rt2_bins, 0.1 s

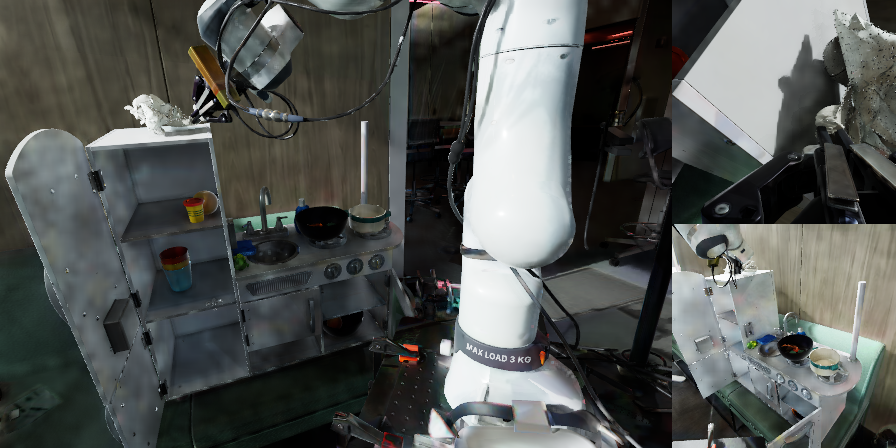R 719 -133 426, 84 6 -53, 53 4 84, 9. Camera 17 516 418, 42 -85 -31, -90 -43 -4

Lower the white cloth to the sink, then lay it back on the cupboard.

0 128 128 128 128 128 128 255
